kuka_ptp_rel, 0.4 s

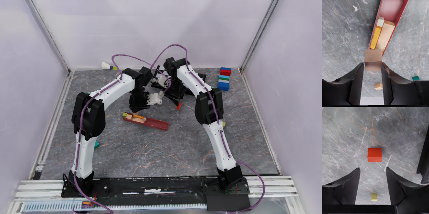R joints 24 144 137 -79 -3 -37, 436 -124 67, 4 8 -100, 87 -49 0, 49. L joints -32 123 108 -70 4 60, 365 98 94, 3 -10 -99, -100 4 -3, 29. Camera -189 -17 906, 57 -1 -82, -2 -100 0

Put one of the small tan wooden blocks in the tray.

R: PTP_REL {A1 -0.16, A2 0.13, A3 0.00, A4 0.06, A5 -0.41, A6 -0.28}
R: GRIP(48.9)
L: PTP_REL {A1 -5.28, A2 1.18, A3 0.60, A4 0.32, A5 -0.08, A6 1.58}
L: GRIP(18.3)
